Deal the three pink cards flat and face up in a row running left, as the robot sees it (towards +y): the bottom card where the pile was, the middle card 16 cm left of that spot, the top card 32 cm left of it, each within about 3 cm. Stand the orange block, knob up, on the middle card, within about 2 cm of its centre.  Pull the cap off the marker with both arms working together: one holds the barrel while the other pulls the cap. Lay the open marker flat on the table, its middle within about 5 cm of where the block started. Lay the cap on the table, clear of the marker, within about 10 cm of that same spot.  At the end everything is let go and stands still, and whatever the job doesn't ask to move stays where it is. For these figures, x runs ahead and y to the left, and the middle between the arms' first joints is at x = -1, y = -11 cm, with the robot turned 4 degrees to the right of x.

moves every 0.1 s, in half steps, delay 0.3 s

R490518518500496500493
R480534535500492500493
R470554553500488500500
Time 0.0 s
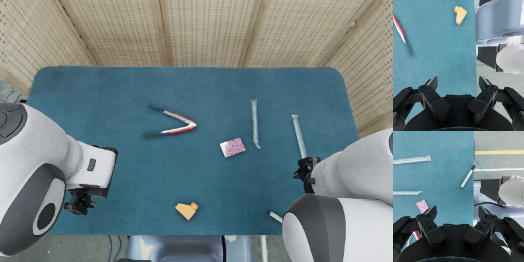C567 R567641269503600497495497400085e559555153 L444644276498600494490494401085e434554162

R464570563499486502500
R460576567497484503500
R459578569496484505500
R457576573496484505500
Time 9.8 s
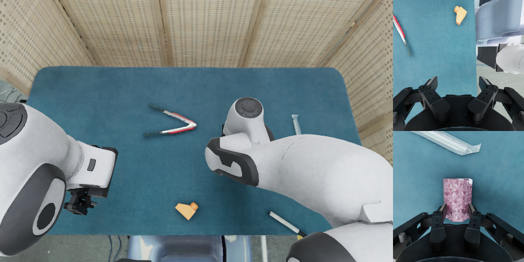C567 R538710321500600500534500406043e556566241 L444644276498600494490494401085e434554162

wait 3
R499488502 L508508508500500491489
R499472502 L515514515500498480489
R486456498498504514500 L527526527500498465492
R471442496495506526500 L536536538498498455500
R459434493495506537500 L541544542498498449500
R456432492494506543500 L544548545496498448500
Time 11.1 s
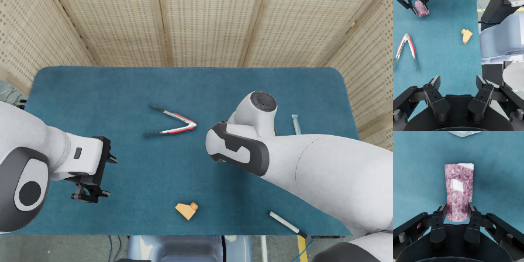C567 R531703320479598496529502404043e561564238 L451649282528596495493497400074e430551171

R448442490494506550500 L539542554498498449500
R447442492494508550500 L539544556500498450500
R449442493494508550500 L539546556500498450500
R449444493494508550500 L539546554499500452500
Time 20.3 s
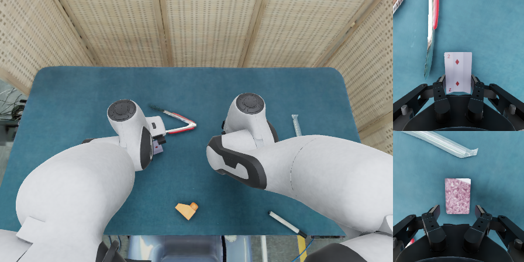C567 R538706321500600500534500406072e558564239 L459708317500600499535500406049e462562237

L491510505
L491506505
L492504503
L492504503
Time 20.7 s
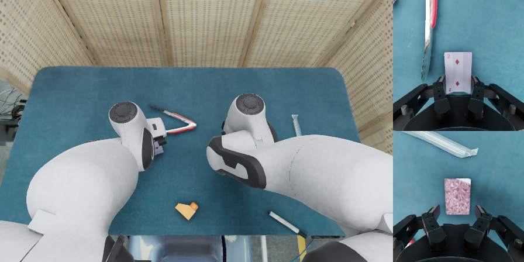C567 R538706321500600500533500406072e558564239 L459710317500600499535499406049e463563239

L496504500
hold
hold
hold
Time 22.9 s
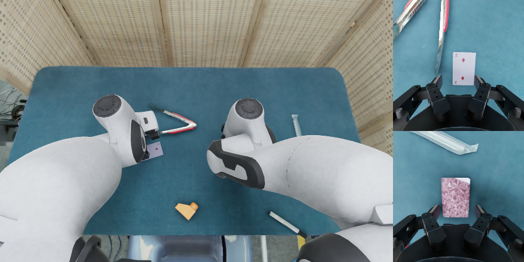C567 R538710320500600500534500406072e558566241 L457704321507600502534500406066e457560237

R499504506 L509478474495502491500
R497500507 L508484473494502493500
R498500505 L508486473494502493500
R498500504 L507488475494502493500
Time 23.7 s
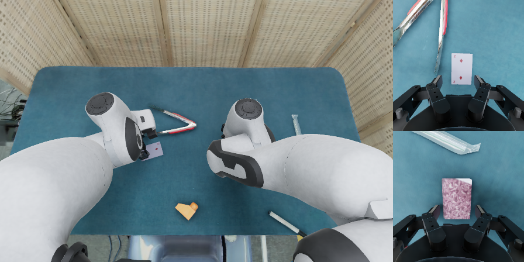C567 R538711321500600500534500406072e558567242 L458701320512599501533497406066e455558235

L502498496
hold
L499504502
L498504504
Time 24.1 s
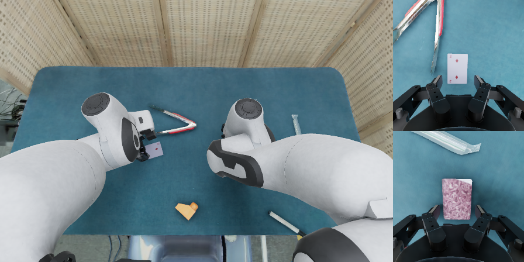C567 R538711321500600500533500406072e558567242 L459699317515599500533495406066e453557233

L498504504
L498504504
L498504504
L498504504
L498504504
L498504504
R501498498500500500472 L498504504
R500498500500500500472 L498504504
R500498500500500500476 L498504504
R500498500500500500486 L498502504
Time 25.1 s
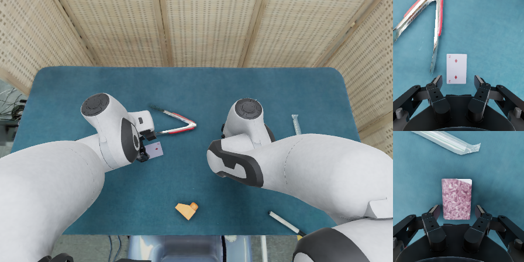C567 R538711321500600500533500406070e558567242 L459699317515599500533495406066e453557233

L499500506
R500502496 L499500506
L500500504
hold
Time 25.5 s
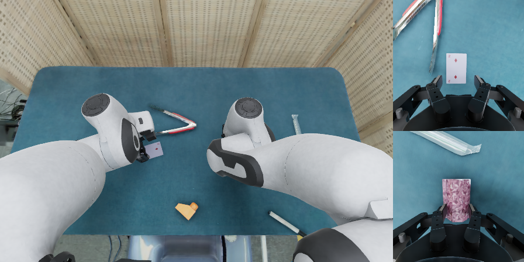C567 R538711321500600500533500406044e558567242 L459699317514599499533495406066e453557233

hold
hold
hold
hold
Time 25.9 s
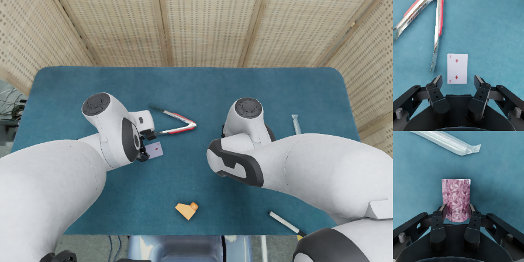C567 R539711321500600500533500406044e558567242 L459699317514599500533495406066e453557234

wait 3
R499486497 L504494500503502493500
R499470497499500502500 L510490498505504485500
R485454494498502514500 L515482496507506470500
R471440492495504526500 L519474495508508462500
R461432489493506541500 L523464493508510456500
R456430490493506547500 L527458488510512452500
R456432490493504551500 L532452488511512450500
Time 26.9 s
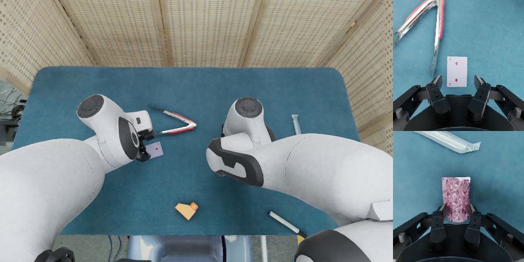C567 R537710321497600499532500405044e559566241 L460700318522598502533494406066e452557234

R453436488495504552500 L532452488512512448500
R450438489495504552500 L532452488511514450500
R448438490495504552500 L532454488513514451500
R447436492496504555500 L531454489513512451500
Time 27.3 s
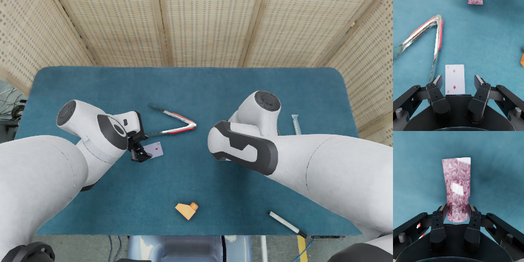C567 R529702319475597495527502404044e565564238 L463697317543590505528491404066e447557234

R445436496496506555500 L533454490513512451500
R444434499497506556500 L531456489513512451500
R443436501497506556500 L530460491513510451500
R442438503497506557500 L527466492513510451500
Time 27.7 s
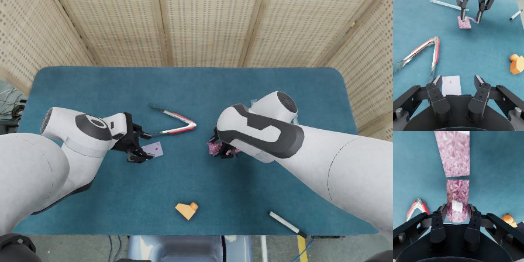C567 R521695317450586492521503402044e570563236 L467692316564576506521490403066e443556235

R441440505498506558500 L527472492512510453500
R441442509498508558500 L527474494512512453500
R442440512500508561500 L527476494510512452500
R442438514500510561500 L526474496510512452500
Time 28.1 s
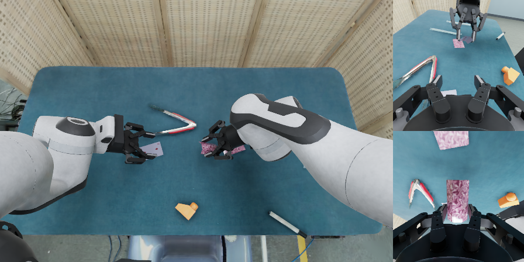C567 R513688314430571491516503401044e575563235 L471685315581558507515491402066e440557237

R443438516500510561500 L526476496510510452500
R444436519500512561500 L526476496512510453500
R444434519501512562500 L526476496513510451500
R445434520501512564500 L526474496512510453500
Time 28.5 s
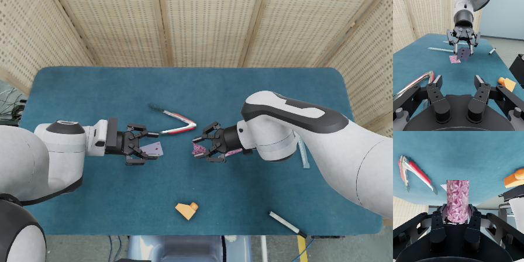C567 R504681311414550491511501401044e580565237 L474681314593537506509493401066e437561243

R447432521501514564500 L526474496512510453500
R457440523503512554500 L537482496509508465500
R471450527505512544500 L543490497506506476500
R481456529506512536500 L545492498504504486500
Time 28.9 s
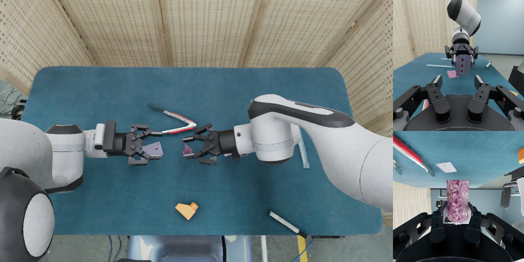C567 R495675310403525493506498400044e586570240 L478677313599514503504497400066e435567250

R488458532507510529500 L543490497502504490500
R496462533508510521500 L535490496502504495500
R501468533510508517500 L528492495
R503470534510508513500 L525494493
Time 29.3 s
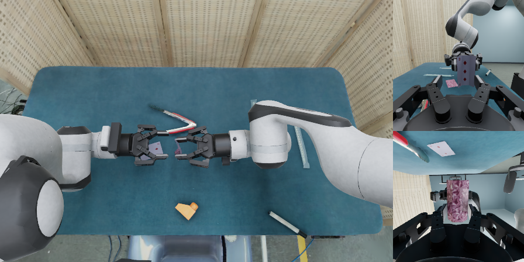C567 R490671308400508496504496400044e590575243 L484676313600502502502499400066e434571254

R505470533510508513500 L525496493
R505472533510508511500 L527498494
R506472531510508511500 L527500494
R501476527509506510500 L523500493
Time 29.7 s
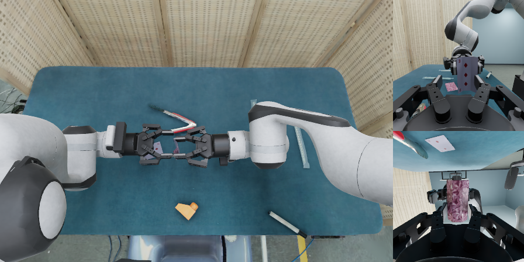C567 R489670309400505496504495400044e592576244 L487675314600500502502499400066e435571255

R499484517506504507500 L519502491
R499494508 L512504492
L508504492
L507504494
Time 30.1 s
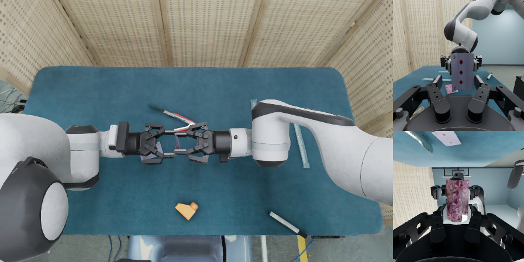C567 R490667312400501499501499400044e593577244 L489674314600499501501499400066e436571255

R502502496 L507504494
L505504493
L502502495
hold
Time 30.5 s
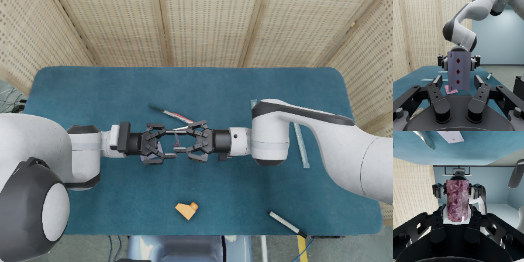C567 R489666313400499500500500400044e593578244 L490674313600499501501499400066e436571255

L497500497
L496498498
L496498498
hold
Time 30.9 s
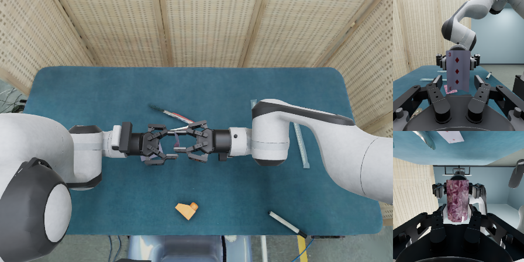C567 R489666313400499500500500400044e593578244 L491675313600500500500500400066e437571255

hold
L501496498
L501496498
L501496498
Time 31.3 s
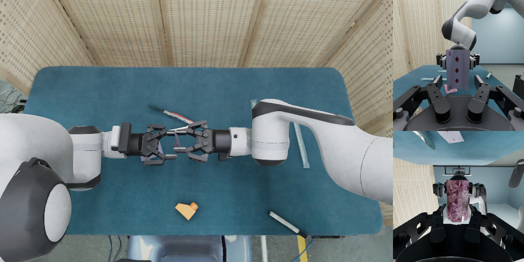C567 R489666313400499500500500400044e593578244 L491675313600500501501500400066e437571255

L500496500
L500496500
L500496500
hold
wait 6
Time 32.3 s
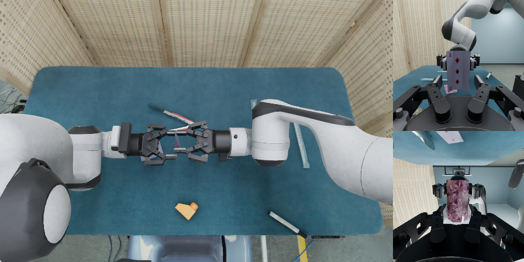C567 R490666312400500500500500400044e593578244 L491675313600500500500500400066e437571254

hold
hold
L500500500500500500482
L500500500500500500482
L500500500500500500486
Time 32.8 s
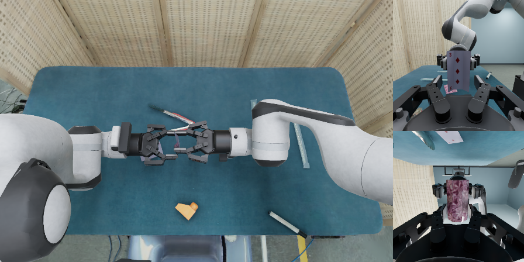C567 R490666312400500500500500400044e593577244 L491675313600500500500500400066e437571254

L500500500500500500495
hold
L502500501
R501502503498500499528
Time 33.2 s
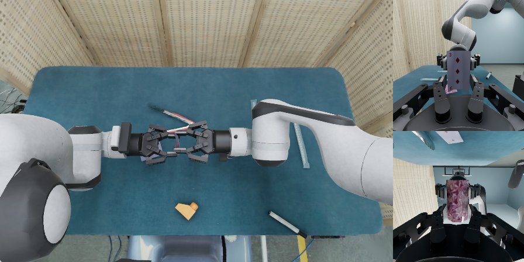C567 R490666312400500500500500400044e593577244 L491675313600500500500500400049e437571254

R501502503498500499528
R504500502498500499524
R504500502500500500515
R523500501500500500505 L485500500
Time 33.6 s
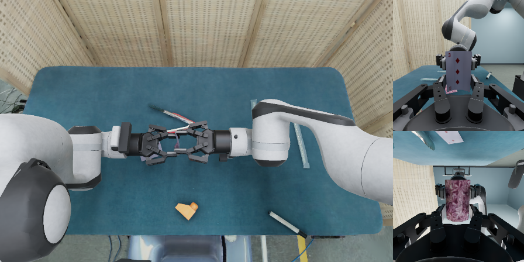C567 R490666312400500500500500400052e593577244 L491675313600500500500500400049e437571254

R541500501 L467502501
R560510502502498490500 L466510503497498512500
R569518502505494478500 L472516503496496524500
R568528504508492466500 L488524501492496538500
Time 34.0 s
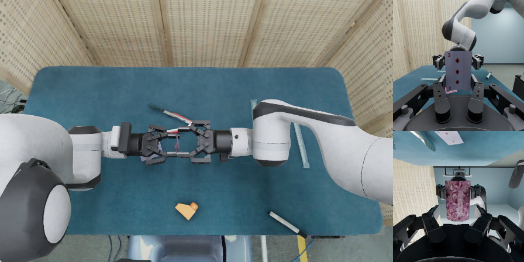C567 R490667313400500500500500400072e593577244 L491675313600500500500500400049e437571254

R561532505510490458500 L503526499488496547500
R555538509510488452500 L514524497486496553500
R550542511512488448500 L517522496486496553500
R548546515512488448500 L515522496488496553500
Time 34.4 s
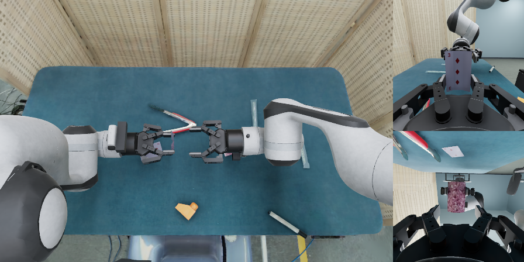C567 R501671314401510500501503400072e593575241 L487679315599512505505499400049e437568252

R547548516512490447500 L511526496488494553500
R549548517512490448500 L509528495488494553500
R550548515512490448500 L510528498486494553500
R552548516512490448500 L510528498486494553500
